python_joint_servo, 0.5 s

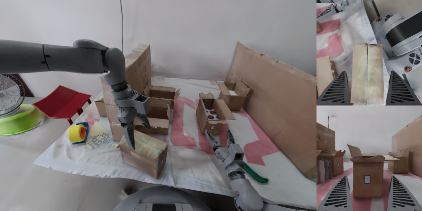R joints -37 -60 -82 -86 40 56 -52, 536 -319 96, 100 -2 0, -2 -100 1, 119. L joints -53 57 107 -121 -27 32 -69, 408 101 209, -11 -23 -97, -90 44 0, 119. Base. Camera 45 26 669, 79 0 -62, 1 -100 1
right.servo_j([-0.637, -1.053, -1.425, -1.496, 0.693, 0.982, -0.905])
right.gripper.move(0.119)
left.servo_j([-0.917, 0.996, 1.871, -2.105, -0.463, 0.550, -1.202])
left.gripper.move(0.119)
base.move(0.000, 0.000, 0.000)

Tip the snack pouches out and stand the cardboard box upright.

right.servo_j([-0.694, -0.995, -1.328, -1.422, 0.726, 0.968, -0.814])
right.gripper.move(0.120)
